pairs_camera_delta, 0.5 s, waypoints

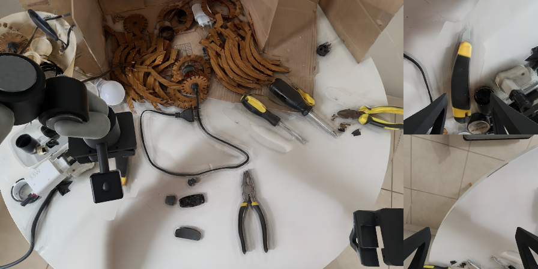R 269 156 439, 1 39 92, -100 -2 2, 89. L -168 35 558, -11 42 90, -97 15 -19, 45. Camera 603, -1 -39 -92

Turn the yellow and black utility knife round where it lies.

L: position x=+3 y=+1 z=+20 rotation rx=+0.2 ry=+0.1 rz=-0.1 grip=+1
